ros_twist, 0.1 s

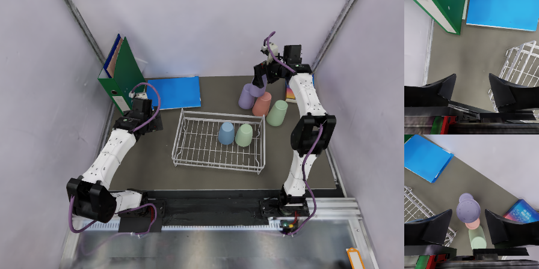R 546 -237 227, 66 47 -58, 58 -82 0, 86. L 315 282 182, 65 21 -73, 25 -97 -6, 86. Camera -163 8 944, 49 4 -87, 0 -100 -4

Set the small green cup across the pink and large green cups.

right_twist: {linear: {x: -0.138, y: -0.031, z: 0.076}, angular: {x: -0.08, y: 0.05, z: 0.29}}
right_gripper: {position: 0.086}
left_twist: {linear: {x: 0.000, y: 0.000, z: 0.000}, angular: {x: 0.00, y: 0.00, z: 0.00}}
left_gripper: {position: 0.086}
